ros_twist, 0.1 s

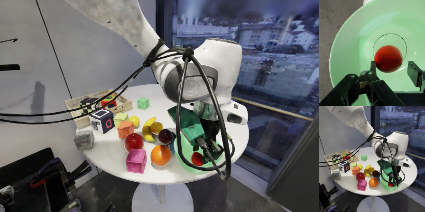R 566 -289 40, 0 0 -100, 44 90 0, 52. Camera 255 -418 399, 60 63 -48, 72 -69 -1

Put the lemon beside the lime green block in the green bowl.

twist: {linear: {x: -0.007, y: 0.085, z: 0.152}, angular: {x: 0.00, y: 0.00, z: 0.00}}
gripper: {position: 0.055}
